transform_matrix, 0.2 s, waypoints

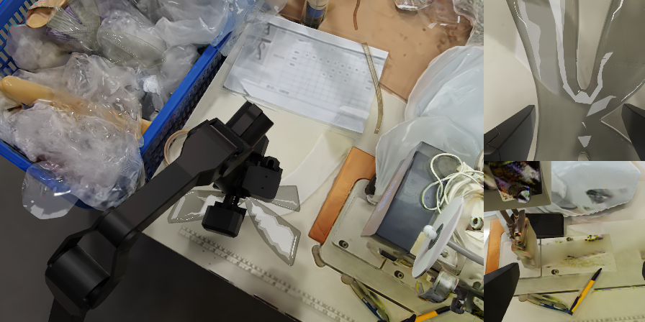R 347 -236 284, 77 -2 -64, -1 -100 2, 86. L 415 118 60, 6 -29 -95, -97 -26 2, 56. Camera 216 -2 1129, 22 15 -96, 55 -84 0
right matrix: 0.636 -0.013 0.772 0.347 0.004 -1.000 -0.020 -0.236 0.772 0.016 -0.636 0.284; gripper: 0.086
left matrix: 0.252 -0.966 0.062 0.415 -0.920 -0.259 -0.293 0.118 0.299 0.017 -0.954 0.060; gripper: 0.056

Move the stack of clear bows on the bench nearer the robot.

right matrix: 0.635 -0.012 0.772 0.347 0.004 -1.000 -0.019 -0.236 0.772 0.016 -0.635 0.284
left matrix: 0.236 -0.969 0.065 0.385 -0.924 -0.245 -0.294 0.093 0.302 0.009 -0.953 0.046; gripper: 0.016
